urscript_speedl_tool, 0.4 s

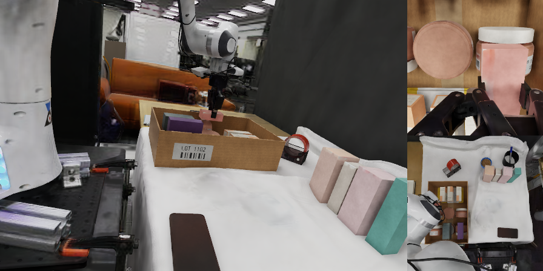R 74 209 953, 0 100 1, -27 0 96, 42. Camera 347, 6 31 95, 98 -19 0

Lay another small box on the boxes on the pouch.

speedl(in_tool([-0.217, -0.145, 0.020, 0.00, 0.00, 0.00]), a=5)
rq_move(252)
